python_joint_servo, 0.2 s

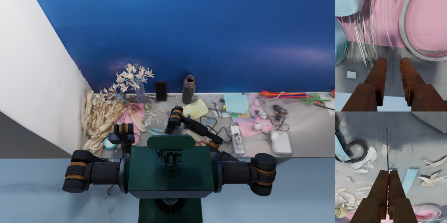R joints 139 -115 35 81 33 -112 -1, 364 9 65, 5 21 -98, -97 25 0, 1. L joints -82 -124 137 -138 60 140 2, 266 290 46, 9 4 -100, 5 -100 -3, 12. Camera -186 5 1266, 49 1 -87, 0 -100 -1
right.servo_j([2.420, -2.005, 0.618, 1.414, 0.580, -1.953, -0.024])
right.gripper.move(0.001)
left.servo_j([-1.439, -2.164, 2.388, -2.415, 1.046, 2.446, 0.032])
left.gripper.move(0.012)

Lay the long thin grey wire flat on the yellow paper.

right.gripper.move(0.000)
left.servo_j([-1.432, -2.164, 2.394, -2.414, 1.060, 2.447, 0.046])
